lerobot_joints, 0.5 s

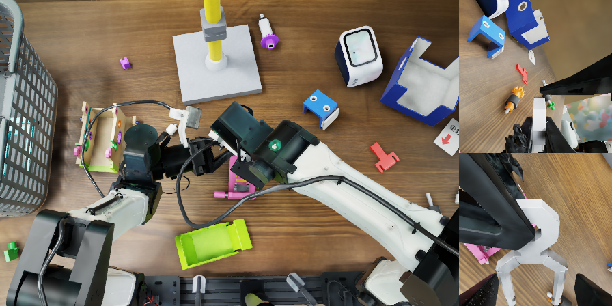R joints 47 95 77 -59 12 -10, 264 -19 153, 31 2 -95, 79 -56 24, 58. L joints -13 90 23 48 59 -46, 282 33 158, 28 -95 -15, -42 -26 87, 8. Camera 44 41 903, 29 0 -96, -2 -100 0
{"right_j1.pos": 47.5, "right_j2.pos": 94.9, "right_j3.pos": 76.9, "right_j4.pos": -58.8, "right_j5.pos": 12.3, "right_j6.pos": -10.2, "right_grip.pos": 56, "left_j1.pos": -13.3, "left_j2.pos": 89.8, "left_j3.pos": 23.2, "left_j4.pos": 47.6, "left_j5.pos": 59.4, "left_j6.pos": -46.4, "left_grip.pos": 8}

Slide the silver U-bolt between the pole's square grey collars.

{"right_j1.pos": 48.6, "right_j2.pos": 93.5, "right_j3.pos": 81.6, "right_j4.pos": -65.3, "right_j5.pos": 12.6, "right_j6.pos": -8.9, "right_grip.pos": 56, "left_j1.pos": -13.3, "left_j2.pos": 89.1, "left_j3.pos": 23.1, "left_j4.pos": 48.2, "left_j5.pos": 59.3, "left_j6.pos": -46.5, "left_grip.pos": 0}
